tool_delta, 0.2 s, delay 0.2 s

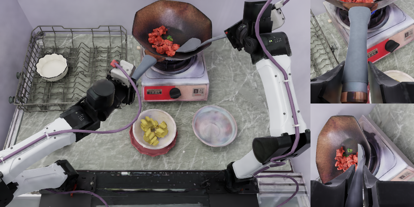R 273 585 599, 14 54 83, 61 61 -50, 12. L -53 697 466, 46 22 86, 88 1 -47, 35. Camera 956, 4 87 48, 100 -4 0

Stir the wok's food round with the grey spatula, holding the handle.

R492445539507512483488 L511500502500504500465
